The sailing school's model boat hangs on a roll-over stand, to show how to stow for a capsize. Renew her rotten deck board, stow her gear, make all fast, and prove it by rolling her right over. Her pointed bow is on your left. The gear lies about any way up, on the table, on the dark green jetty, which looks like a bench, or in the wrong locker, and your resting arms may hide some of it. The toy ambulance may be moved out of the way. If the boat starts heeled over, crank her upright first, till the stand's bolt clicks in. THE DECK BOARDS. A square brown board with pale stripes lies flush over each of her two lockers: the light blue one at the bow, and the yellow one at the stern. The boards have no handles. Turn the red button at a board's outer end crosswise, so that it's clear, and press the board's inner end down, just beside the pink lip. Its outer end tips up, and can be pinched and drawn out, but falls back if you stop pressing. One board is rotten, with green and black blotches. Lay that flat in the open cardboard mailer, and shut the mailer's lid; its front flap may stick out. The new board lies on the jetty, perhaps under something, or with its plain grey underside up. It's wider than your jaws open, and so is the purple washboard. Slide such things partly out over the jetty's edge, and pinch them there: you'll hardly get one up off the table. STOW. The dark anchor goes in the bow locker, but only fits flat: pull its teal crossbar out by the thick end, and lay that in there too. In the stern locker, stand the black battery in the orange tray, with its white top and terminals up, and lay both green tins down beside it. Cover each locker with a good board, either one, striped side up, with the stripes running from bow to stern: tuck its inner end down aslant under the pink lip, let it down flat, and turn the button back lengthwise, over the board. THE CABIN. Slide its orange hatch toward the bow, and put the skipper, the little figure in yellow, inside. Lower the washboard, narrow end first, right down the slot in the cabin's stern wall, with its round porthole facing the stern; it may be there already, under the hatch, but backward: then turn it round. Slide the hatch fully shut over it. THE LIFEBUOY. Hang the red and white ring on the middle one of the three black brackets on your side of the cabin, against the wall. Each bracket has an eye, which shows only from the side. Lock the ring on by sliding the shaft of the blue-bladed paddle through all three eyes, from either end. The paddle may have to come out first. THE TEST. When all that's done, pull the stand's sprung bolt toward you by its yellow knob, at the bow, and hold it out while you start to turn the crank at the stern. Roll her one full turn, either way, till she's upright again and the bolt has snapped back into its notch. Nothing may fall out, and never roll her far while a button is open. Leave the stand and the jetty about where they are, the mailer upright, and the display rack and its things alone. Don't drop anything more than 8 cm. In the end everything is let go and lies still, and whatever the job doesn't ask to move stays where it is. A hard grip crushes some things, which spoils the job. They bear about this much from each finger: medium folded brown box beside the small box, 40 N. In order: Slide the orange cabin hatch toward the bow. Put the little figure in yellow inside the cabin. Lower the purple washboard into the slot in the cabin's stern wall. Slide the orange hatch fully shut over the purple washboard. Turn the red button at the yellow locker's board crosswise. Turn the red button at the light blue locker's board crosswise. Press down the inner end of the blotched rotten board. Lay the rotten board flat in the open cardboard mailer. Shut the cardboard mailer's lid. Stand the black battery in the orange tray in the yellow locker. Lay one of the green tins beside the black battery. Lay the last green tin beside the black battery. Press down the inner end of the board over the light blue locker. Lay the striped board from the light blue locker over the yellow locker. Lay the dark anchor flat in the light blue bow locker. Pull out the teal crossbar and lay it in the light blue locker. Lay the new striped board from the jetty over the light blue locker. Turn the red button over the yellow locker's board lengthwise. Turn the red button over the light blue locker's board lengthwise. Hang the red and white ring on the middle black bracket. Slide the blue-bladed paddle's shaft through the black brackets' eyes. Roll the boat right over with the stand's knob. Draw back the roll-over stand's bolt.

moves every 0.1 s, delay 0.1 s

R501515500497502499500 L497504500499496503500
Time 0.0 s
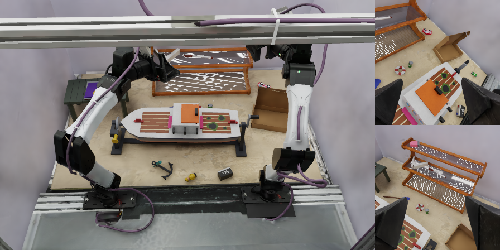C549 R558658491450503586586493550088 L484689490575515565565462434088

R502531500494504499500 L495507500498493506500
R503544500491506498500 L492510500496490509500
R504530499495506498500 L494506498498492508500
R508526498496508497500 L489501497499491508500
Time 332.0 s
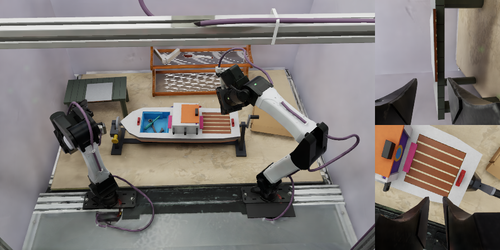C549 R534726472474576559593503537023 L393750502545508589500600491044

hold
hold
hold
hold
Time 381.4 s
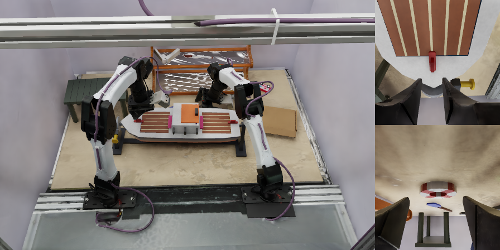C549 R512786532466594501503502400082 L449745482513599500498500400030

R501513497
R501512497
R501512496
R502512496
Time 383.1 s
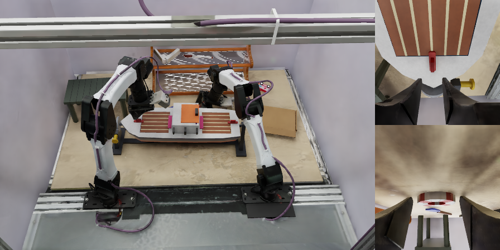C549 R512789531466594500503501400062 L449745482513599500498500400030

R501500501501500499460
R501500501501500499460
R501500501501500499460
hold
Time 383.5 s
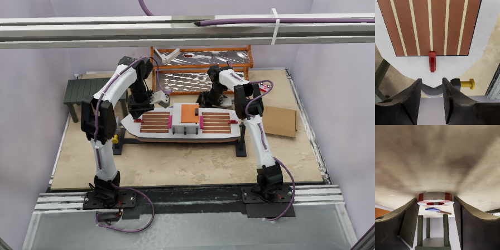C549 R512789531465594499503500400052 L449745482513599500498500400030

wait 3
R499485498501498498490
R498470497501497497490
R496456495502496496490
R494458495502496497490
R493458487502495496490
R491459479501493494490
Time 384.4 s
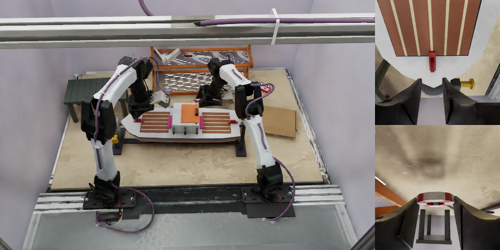C549 R513780534468595504503505400052 L449745482513599500498500400030

R487449477503491492490
R486450482504492495490
R488450480507491495490
R493462473505491493490
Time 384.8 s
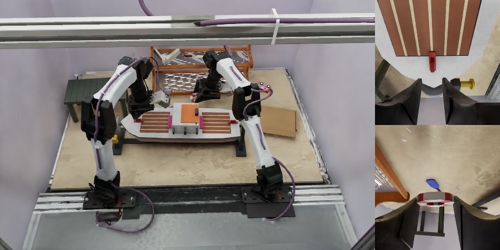C549 R510769531472596506509509401052 L449745482513599500498500400030

R494458469507491491490
R494453476509492494490
R492441474512491495490 L507495511501497497520
R493438472513491495490 L514491522503494495520
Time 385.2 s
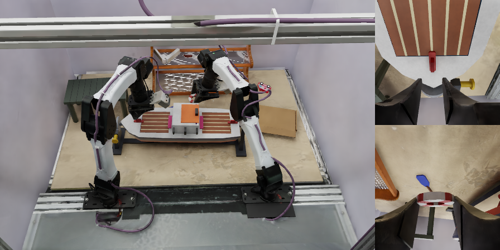C549 R508764526480598508518512402052 L449744482513599500498500400032

R495440469513490493490 L521487533504491492514
R496450472510492494490 L518494526501492493500
R496452468511491494490 L520500526499491492500
R497452466512491494490 L521503527499490490500
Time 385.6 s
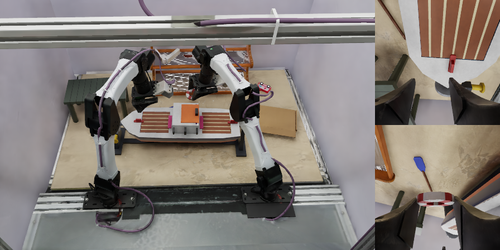C549 R505752519484597516527520406052 L453740491517598507503507400050

R498448463514490493490 L526502534500488488500
R497450472514492496490 L520503527500490490500
R497453470514492495490 L522507530500490489500
R500460466512492493490 L523511533501489488500
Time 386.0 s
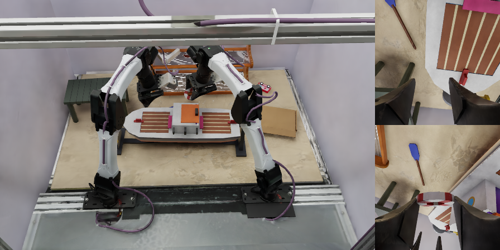C549 R503742511488596524536527411052 L459740499524597509511507401050

R500463460512490491490 L527513540502488486500
R501461455514489491490 L529520544503488485500
R502460451516489491490 L529523546503488485500
R504461453517490492490 L527524545504488485500
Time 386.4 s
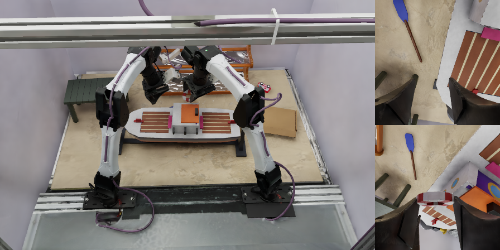C549 R503736501495595531547529417052 L465743507531594512520506402050

R499461454518489494490 L528528547505489485500
R500466457517489494490 L527531545504489484500
R503474460516490492490 L525532543504490484500
R504479462516491491490 L523539539502491485500
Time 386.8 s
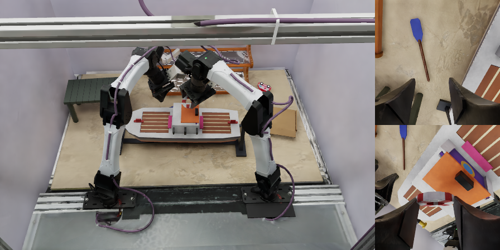C549 R502729485498591541559535427052 L472750518540590519529507405050

R505483461516491491490 L521545537501491486500
R506484461516491491490 L521547534501492487500
R507486465515492491490 L520547533501493487500
R508487469515493491490 L519547533502493487500
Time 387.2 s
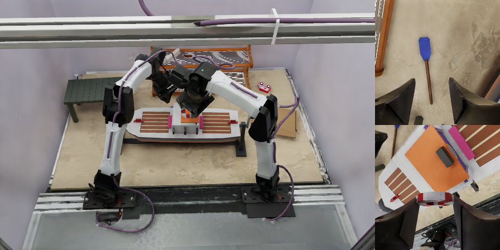C549 R500728472501586550573534440052 L478761526547586522536504407050

R510490472514494490490 L518545532502493487500
R511497468516493488490 L512534524502495489500
R511499465518491488490 L508522517501496491500
R511503468521490488490 L504511512501498493500
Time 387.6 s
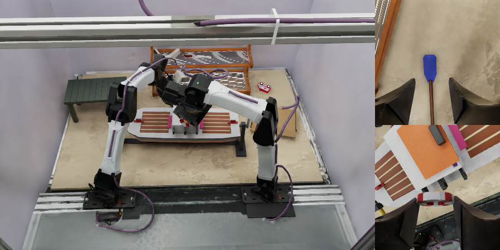C549 R499729463503581558581532451052 L481771531551582525541502409050

R509503474522490489490 L503506509501498495500
R508502486522491488490 L502507507500499496500
R505501494521491486490 L501508506500499496500
R503502501521491484490 L500508505500499497500
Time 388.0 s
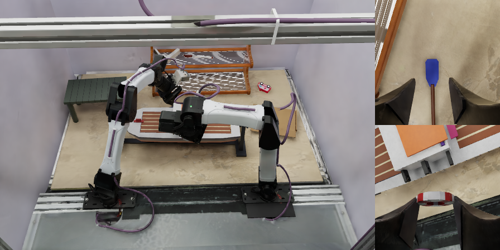C549 R500735450506570571592524469052 L483772533554580527542502409050

R501507504520491481490 L499508503
R500514508521489479490 L500506500
R499514511521488481490 L501504498
R500507511518489486490 L501502498
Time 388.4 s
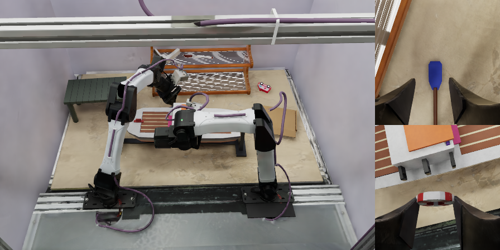C549 R500740450509557581597512480052 L482774535555578528543501410050

R495501513516490492490 L501501498
R492497513514492495490 L501501498
R493498512513492497490
R494496511512493498490
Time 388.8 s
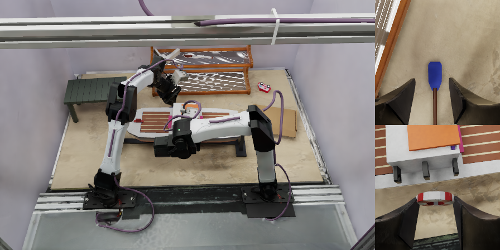C549 R499744453507548587599504489052 L482774535556578527543501410050

R495496510511494498490
R494492510510494500490
R495489510510495501490
R497489509510495501490
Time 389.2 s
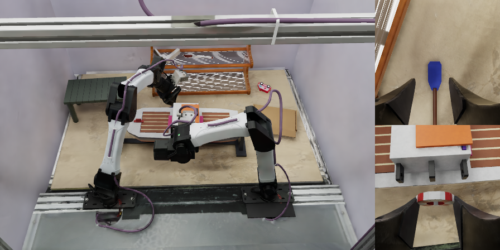C549 R497748455504543590600500495052 L482774535556579527543501410050

R498485508509497502490
R500482507508498503490
R500480506507499503490
R503481505506500503490
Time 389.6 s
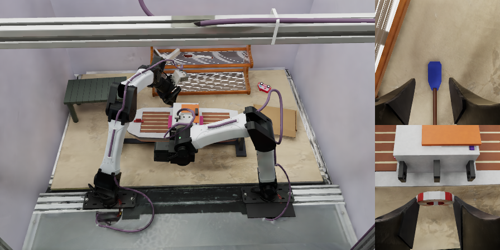C549 R496749456501540592600499499052 L482774535556579527543501410050

R504482505505500502490
R504482505505500502490
R504484504505500502490
R503489503503500501490
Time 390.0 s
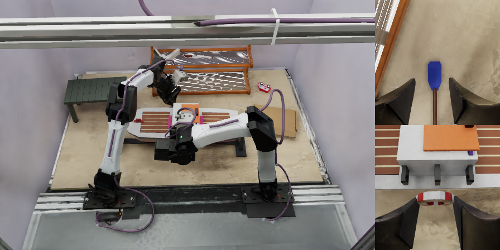C549 R496747456500538593600500499052 L482774535556579527543501410050

R502496502
R501502501
R500504500
R500503500
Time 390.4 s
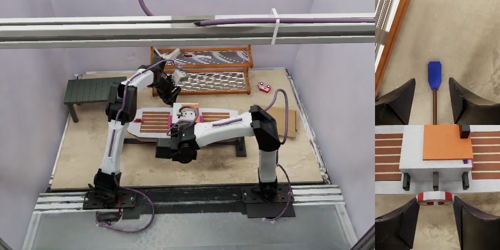C549 R497744457500535594600502500052 L482774535556579527543501410050

R500503499
R499503499
R499503499
R499503499
R500503499
R500503499
R500503499
R500502499
R500502500
R500502499
R499502499
R500502499
R499502500
R499502500
hold
R500502501
R500503503
R500504505500501500490
R500504506
R500502504
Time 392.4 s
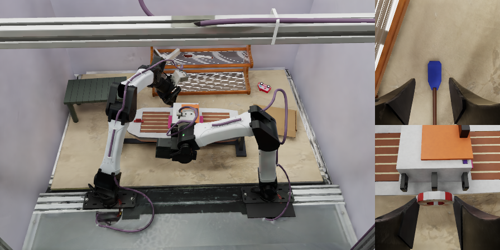C549 R497745458501535594600501499052 L482774534555579527543501410050

R499502502
hold
hold
hold
